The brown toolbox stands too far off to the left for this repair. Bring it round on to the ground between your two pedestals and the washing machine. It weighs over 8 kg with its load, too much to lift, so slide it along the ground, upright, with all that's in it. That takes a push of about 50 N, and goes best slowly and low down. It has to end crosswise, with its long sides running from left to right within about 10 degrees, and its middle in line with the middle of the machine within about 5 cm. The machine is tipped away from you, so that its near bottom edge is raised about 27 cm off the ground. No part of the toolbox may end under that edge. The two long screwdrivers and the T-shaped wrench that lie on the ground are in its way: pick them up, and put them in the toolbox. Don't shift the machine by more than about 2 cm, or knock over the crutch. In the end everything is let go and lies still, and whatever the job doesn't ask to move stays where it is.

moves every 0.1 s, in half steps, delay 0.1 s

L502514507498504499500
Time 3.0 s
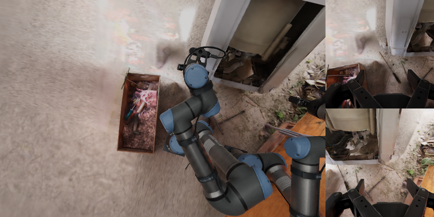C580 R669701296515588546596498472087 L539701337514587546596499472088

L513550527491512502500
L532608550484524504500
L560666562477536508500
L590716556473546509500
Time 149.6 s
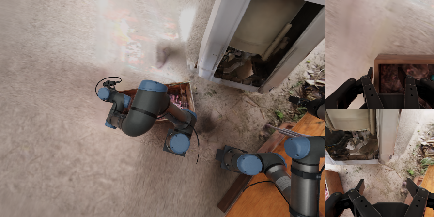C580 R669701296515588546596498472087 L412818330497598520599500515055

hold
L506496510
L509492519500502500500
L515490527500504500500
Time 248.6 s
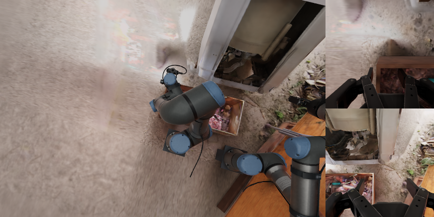C580 R669701296515588546596498472087 L515817352504598520597501474054

hold
L511500497
L522500494501502498500
L530496488
L527490487
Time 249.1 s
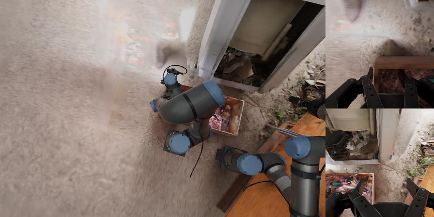C580 R669701296515588546596498472087 L517817352505598520597500474054

L527488485
L500500500
L500500500
L485512508
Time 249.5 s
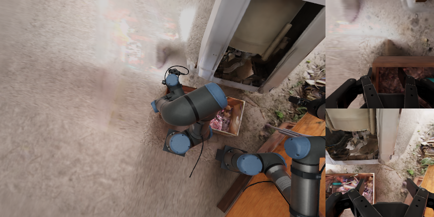C580 R669701296515588546596498472087 L519816351504598520597501474055

L487508509
L493502502
L509498496
L521496493
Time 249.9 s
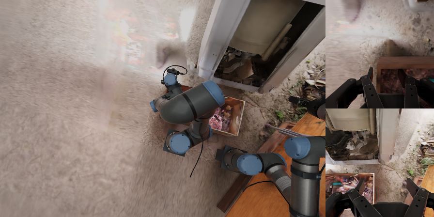C580 R669701296515588546596498472087 L517817352505598520596500474054

L528494489
L525492486
L528492483498502499500
L500500500500500500500
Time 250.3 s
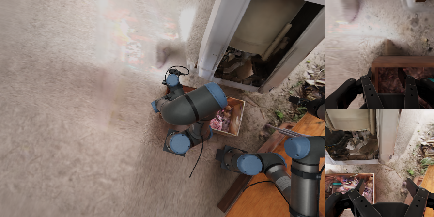C580 R669701296515588546596498472087 L520816351504598521597501474055

L500500500
L486506506
L492504508
L493502504
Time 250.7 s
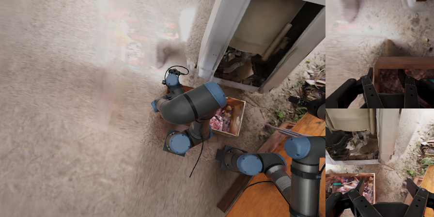C580 R669701296515588546596498472087 L519817351505598520597501474054

L509498496499502498500
L520496489
L527492485
L528492483
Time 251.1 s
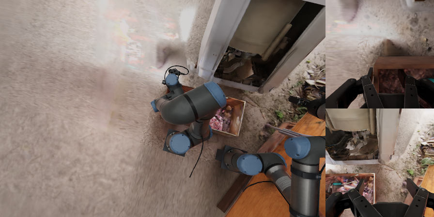C580 R669701296515588546596498472087 L520817351506598520596500473054

L500500500
L500500500
L505498497
hold
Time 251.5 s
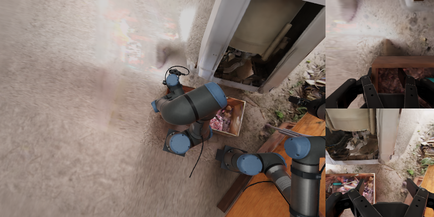C580 R669701296515588546596498472087 L520817350506598520596500473055

hold
L509496496
L519490493
L527488487
L500500500
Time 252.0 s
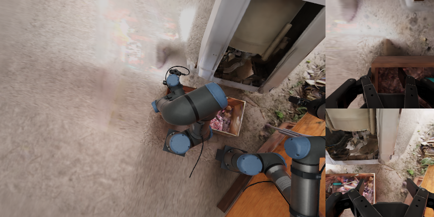C580 R669701296515588546596498472087 L521817350505598520596500474055

L500500500
L488512505
L491508504
hold
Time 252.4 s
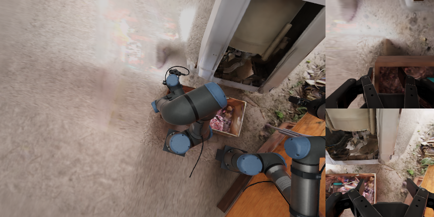C580 R669701296515588546596498472087 L520817350506598520596500473055

L511500499
L521498500
L527494493499502502500
L526492488
L500500500500500500500
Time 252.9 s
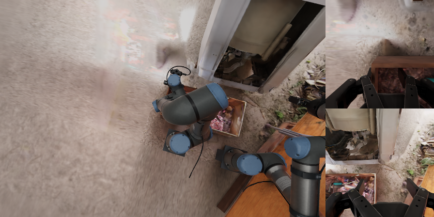C580 R669701296515588546596498472087 L522817350505598520596500474055

L500500500
hold
L496504501
hold
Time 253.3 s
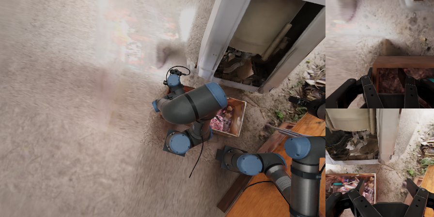C580 R669701296515588546596498472087 L522817350505598519596500473055

L509494496
L517490490501502498500
L525488486
L500500500500500500500
L500500500
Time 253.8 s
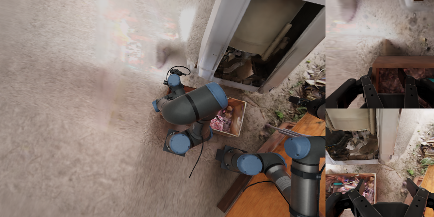C580 R669701296515588546596498472087 L522817350504598520596501474055

hold
hold
hold
hold
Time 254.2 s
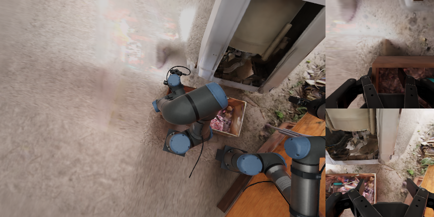C580 R669701296515588546596498472087 L522817350505598520596501473055

L509496496
L519492491501502498500
L527490485
L500500500500500500500
L500500500
L483512510
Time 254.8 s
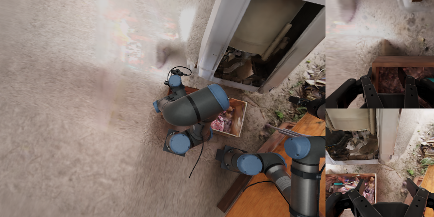C580 R669701296515588546596498472087 L523816350504598520596501473055

L490508508
L493502504
L512498495499502498500
L521496491499504496500
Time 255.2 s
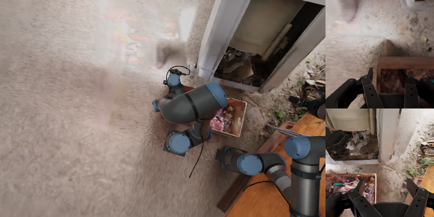C580 R669701296515588546596498472087 L521817351504598520596501474054

L529492485
L528492483
L530490481
L500500500500500500500
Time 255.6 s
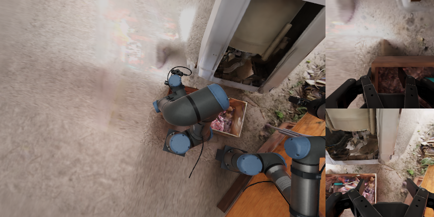C580 R669701296515588546596498472087 L524816350505598520596501472055

L500500500
L488506507
L492508508
L495502505
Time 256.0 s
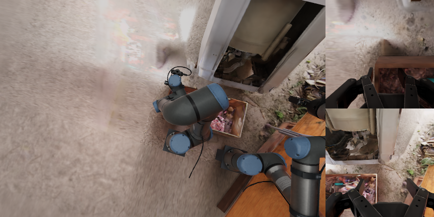C580 R669701296515588546596498472087 L523817350505598520596501472054

L510500494
L521500491499502498500
L527496485
L527492485
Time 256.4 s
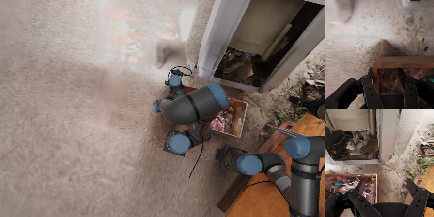C580 R669701296515588546596498472087 L525817350506598520596500472055

L528490481
L500500500
L500500500
L493506504
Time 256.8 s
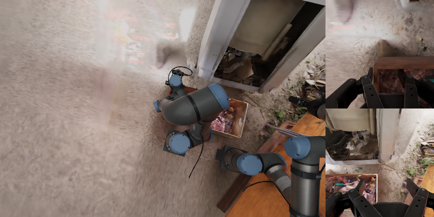C580 R669701296515588546596498472087 L525816349505598520596500472054

L494506507
L495502503
L508498492
L518496486499498502500
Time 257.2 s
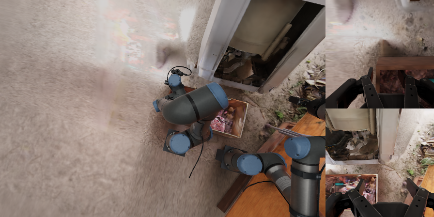C580 R669701296515588546596498472087 L524817350506598520596499472054

L526494482
L526492482
L500500500
L500500500
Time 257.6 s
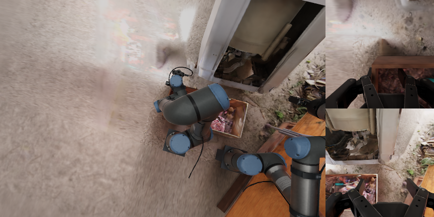C580 R669701296515588546596498472087 L526816348505598520596501473055

L482512514
L493506504
L495502505
L512498495
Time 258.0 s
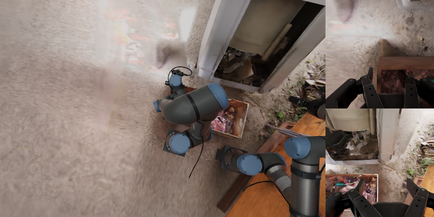C580 R669701296515588546596498472087 L525817350505598520596500472055

L522496489
L528492483
L526490482
L500500500
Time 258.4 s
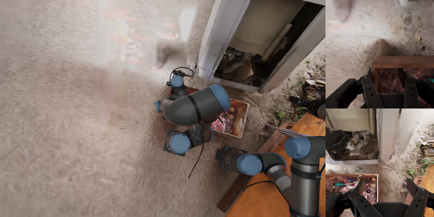C580 R669701296515588546596498472087 L527817349505598520596501473055

L500500500
hold
L498502501
hold
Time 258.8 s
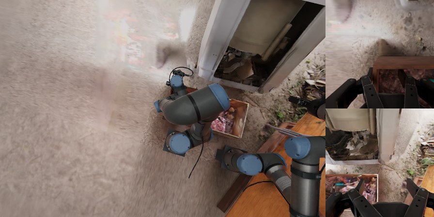C580 R669701296515588546596498472087 L526817349505598520596500472055

L508496492
L518492486
L526490480
L531492479
L500500500
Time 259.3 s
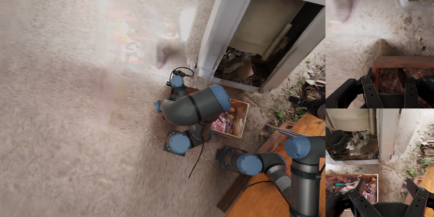C580 R669701296515588546596498472087 L527816348505598520596501473055

L500500500500500500500
L477512515
L487506511
L495504503
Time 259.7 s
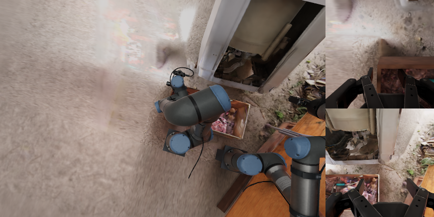C580 R669701296515588546596498472087 L527816348504598520596501473055

L512502495
L522502489499502498500
L529498483
L528494483
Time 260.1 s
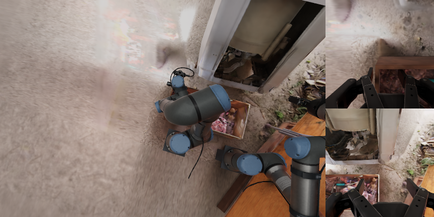C580 R669701296515588546596498472087 L528817348505598520596500472055

L528490481
L500500500
L500500500
hold
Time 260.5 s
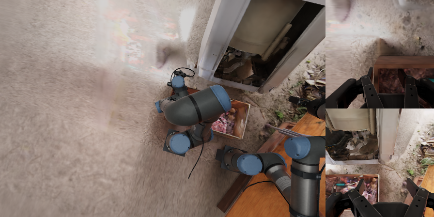C580 R669701296515588546596498472087 L529817347505598519596500472055

L495504503
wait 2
L510498494
L520494489502500501500
L528492483
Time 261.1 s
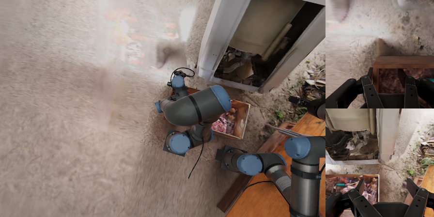C580 R669701296515588546596498472087 L529817347505598519596500472055

L500500500
L500500500
hold
L497500503
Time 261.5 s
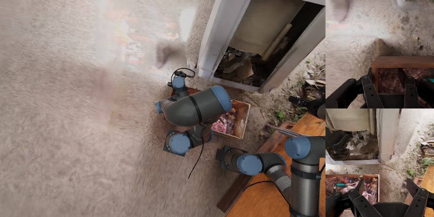C580 R669701296515588546596498472087 L529817347506598520596500472055

L500500500
L510498492
L518496486
L526492480
L531492479
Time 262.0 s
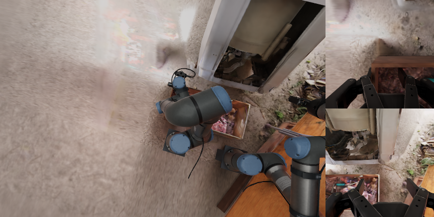C580 R669701296515588546596498472087 L529816347505598520596501472055

L500500500
L500500500
L488506507
L489508509
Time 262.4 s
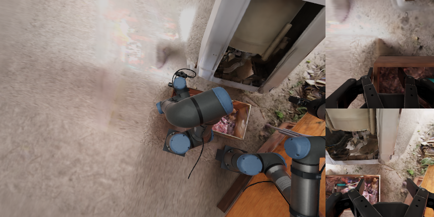C580 R669701296515588546596498472087 L530816347505598521596501472054

L495504503
L510502494
L520502489
L528498483
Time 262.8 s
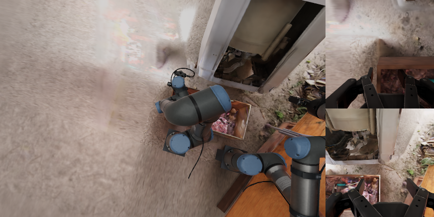C580 R669701296515588546596498472087 L529817347506598520596500472054

L526494482
L526490480
L500500500
L500500500
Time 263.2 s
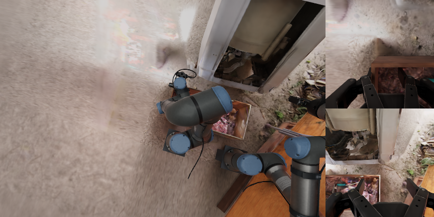C580 R669701296515588546596498472087 L532816346505598520596501472055

L487510509
L493508511
L495502503
L510498492
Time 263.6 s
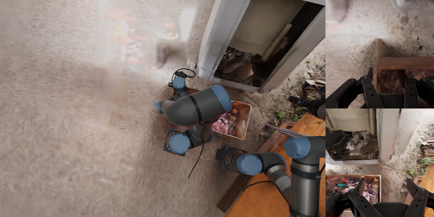C580 R669701296515588546596498472087 L530817347506598520596500472054

L520496489
L526494482
L524490482
L526492480
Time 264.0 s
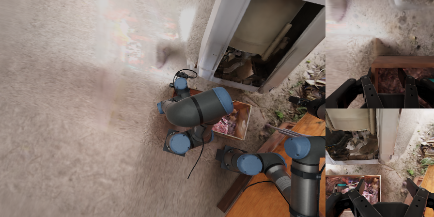C580 R669701296515588546596498472087 L533816345505598520596501472055

L500500500500500500500
L500500500
L488508507
L492506508
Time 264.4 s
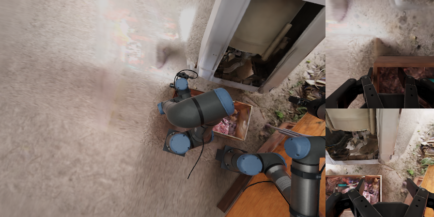C580 R669701296515588546596498472087 L533816345504598521596502472054

L495502505
L509498496499502498500
L519498491
L527496485
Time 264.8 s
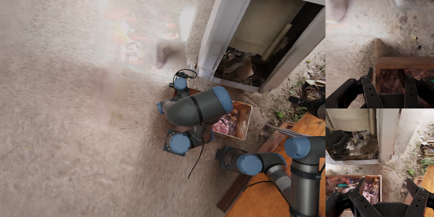C580 R669701296515588546596498472087 L532817345505598520596501472054

L526494480
L529492479
L500500500
L500500500500500500500
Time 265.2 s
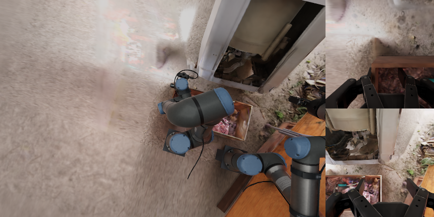C580 R669701296515588546596498472087 L535816344505598520596501472055

L483510510
L492508508
L500502500
L512500495
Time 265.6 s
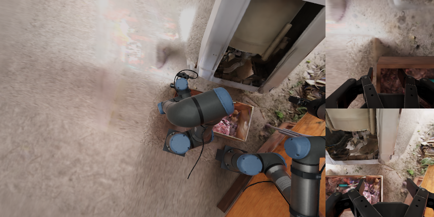C580 R669701296515588546596498472087 L534816345505598520596501472054

L521500491499502498500
L527496485
L526494482
L527492478
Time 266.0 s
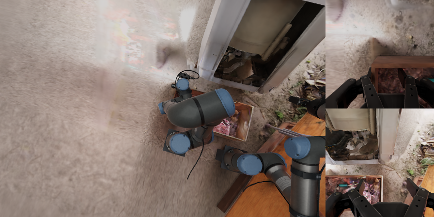C580 R669701296515588546596498472087 L536816344506598520596500471055

L500500500
L500500500
L487508509
L492506508
